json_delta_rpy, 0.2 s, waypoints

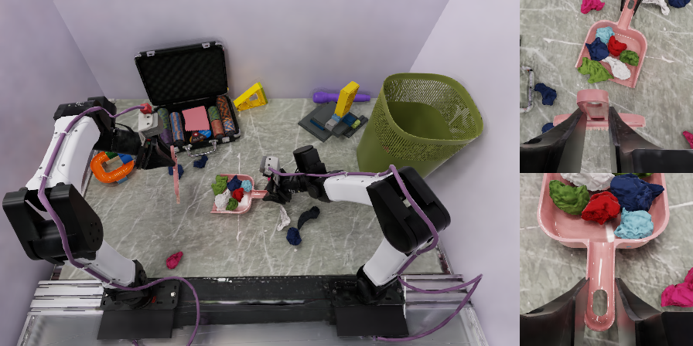R 286 -37 53, 13 84 -52, 99 -15 1, 26. L 308 219 222, 14 -87 -47, -98 -18 3, 22. Camera -124 7 858, 52 -3 -86, -2 -100 2

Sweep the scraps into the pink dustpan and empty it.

{"right": {"position": {"x": -0.1, "y": -0.1, "z": -0.5}, "rotation": {"roll": 0.0, "pitch": -0.1, "yaw": 0.0}, "grip": 0.00}, "left": {"position": {"x": -1.5, "y": -1.3, "z": 14.6}, "rotation": {"roll": -2.0, "pitch": -2.0, "yaw": -0.2}, "grip": 0.00}}
